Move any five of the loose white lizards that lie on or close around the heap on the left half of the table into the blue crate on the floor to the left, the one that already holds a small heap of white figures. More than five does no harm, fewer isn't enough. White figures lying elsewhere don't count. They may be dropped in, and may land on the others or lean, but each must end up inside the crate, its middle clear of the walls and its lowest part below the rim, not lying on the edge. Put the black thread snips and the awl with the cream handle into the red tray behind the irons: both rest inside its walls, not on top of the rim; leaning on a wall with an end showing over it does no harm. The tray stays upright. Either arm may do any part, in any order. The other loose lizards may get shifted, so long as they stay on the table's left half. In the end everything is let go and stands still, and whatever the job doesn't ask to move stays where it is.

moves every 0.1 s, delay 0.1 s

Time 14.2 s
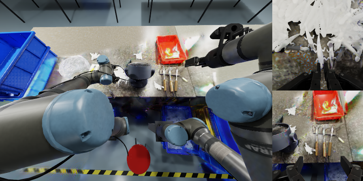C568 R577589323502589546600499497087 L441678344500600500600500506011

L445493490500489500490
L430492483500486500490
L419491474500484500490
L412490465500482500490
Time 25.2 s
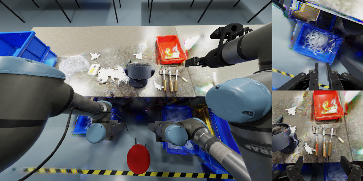C568 R577589323502589546600499497087 L326667272501600501596499528020

L538513587507540494500
L553515599509548493500
L568515604510553493500
L584515604511556492500
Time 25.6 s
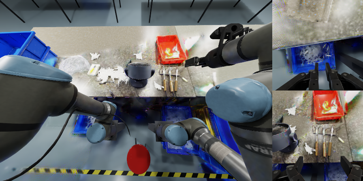C568 R577589323502589546600499497087 L342671303511599508597491476020

L597515598511557491500
L607515587511557491500
L611513573511554491500
L610512558511550491500
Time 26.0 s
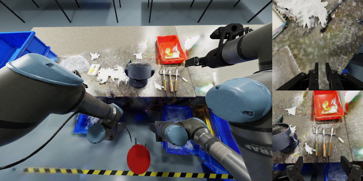C568 R577589323502589546600499497087 L377676337528596507555490417020

L601510544509544491500
L588508530508537492500
L568506519506527494500
L543504510504517496500
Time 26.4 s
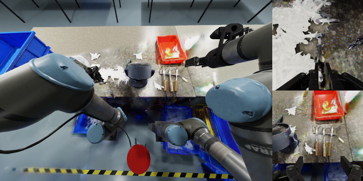C568 R577589323502589546600499497087 L413679352540592500504498400020

L519502504501507498500
L505501501
hold
hold
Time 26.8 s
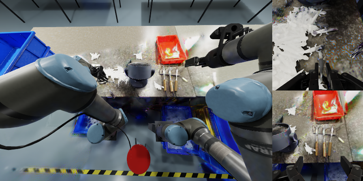C568 R577589323502589546600499497087 L420680353542591497494500400020

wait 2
L506503499
L511505498
L512506497
L506508499
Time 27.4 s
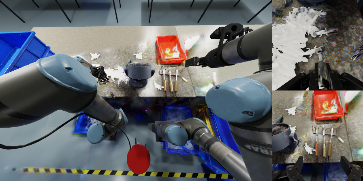C568 R577589323502589546600499497087 L422681353542591497494500400020

L502511499
L501514499
L502515499
L501512499
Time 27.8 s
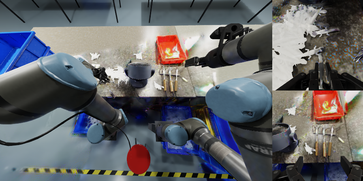C568 R577589323502589546600499497087 L423685353542591497494500400020

L501510499
L501505499
L501504499
L501502499500500500480
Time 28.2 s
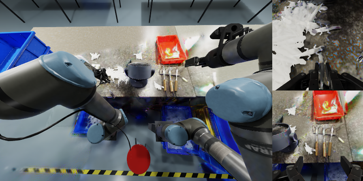C568 R577589323502589546600499497087 L423688353542591497494500400020

L501501499500500500480
L501500499500500500480
L501500499500500500490
L501497495500501500489
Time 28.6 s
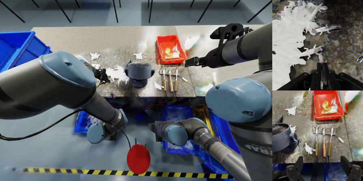C568 R577589323502589546600499497087 L423688353542591498494500400011

L502495491500501500489
L502494489
L501495491
L500491494
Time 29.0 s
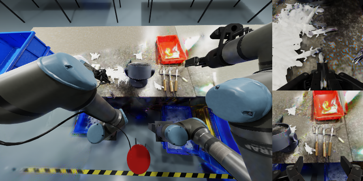C568 R577589323502589546600499497087 L424687350542591497493500400011

L500486496
L500483497
L499482498
L499483498
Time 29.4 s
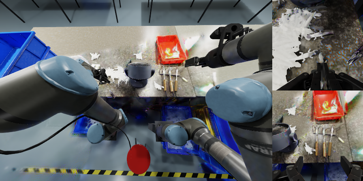C568 R577589323502589546600499497087 L425682348542591497493500400011

L499485498
L499491499
L498496500
L498499501
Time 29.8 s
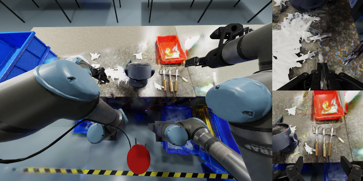C568 R577589323502589546600499497087 L425678348542591497493500400011

L498499501
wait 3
L496500498499498500490
L484498495498492501490
L467497489496484503490
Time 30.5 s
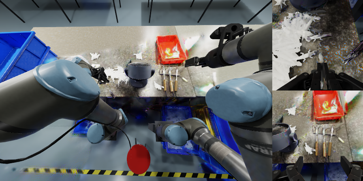C568 R577589323502589546600499497087 L424678348542591497495499400011

L451495480495475505490
L438494471493468506490
L429492462492462507490
L423492452490457507490
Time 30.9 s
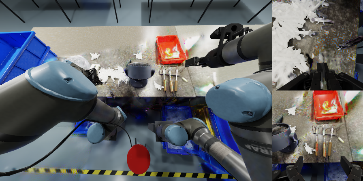C568 R577589323502589546600499497087 L405675340536593504527493404011

L422492441489452507490
L424492432489449507490
L429492425489447507490
L436492419490446507490
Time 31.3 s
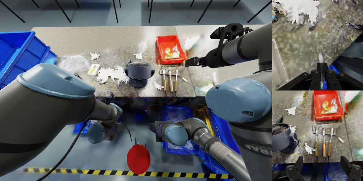C568 R577589323502589546600499497087 L377672319523597509577487438011

L446492415490446506490
L456493415491448506490
L466493418491451505490
L475494424492456505490
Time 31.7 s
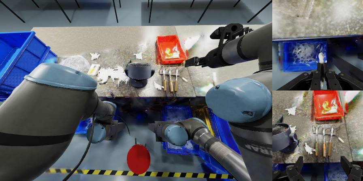C568 R577589323502589546600499497087 L357669289509599508600491502011

L484495433493461504490
L491497445495468504490
L495498459496476503490
L498499475497485502490
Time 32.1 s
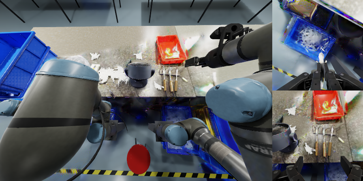C568 R577589323502589546600499497087 L350667265501600502588498547011

L499500489499493500490
L501501498
hold
hold
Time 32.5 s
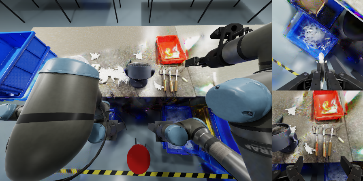C568 R577589323502589546600499497087 L350667261500600500583500556011

hold
L500499500500500500514
L500497500500500500511
L500497500500500500511
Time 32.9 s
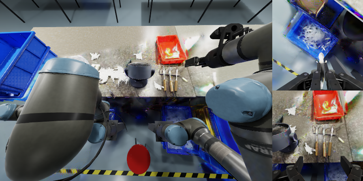C568 R577589323502589546600499497087 L350667261500600500583499556015

L500497500
hold
hold
hold
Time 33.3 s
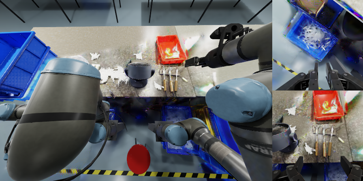C568 R577589323502589546600499497087 L350666261500600500583499556022

hold
L500500503
L500501512500501500500
L501502525
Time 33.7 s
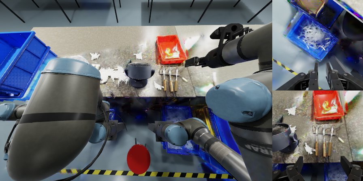C568 R577589323502589546600499497087 L350666261500600500583500556022

L503503539500503500500
L507503551500503500500
L513504562500504500500
L520506571500504500500
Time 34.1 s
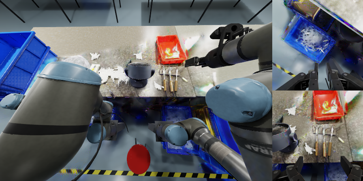C568 R577589323502589546600499497087 L352667276500600500585500553022

L528507578500505500500
L538509582500505500500
L548509584500505500500
L559511583500505500500
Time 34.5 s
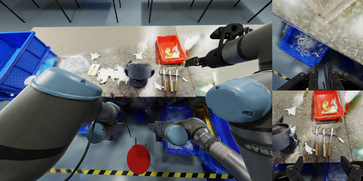C568 R577589323502589546600499497087 L363670304500600500588500548022

L568512580500505500500
L577513573500505500500
L583513565500505500500
L586513556500505500500
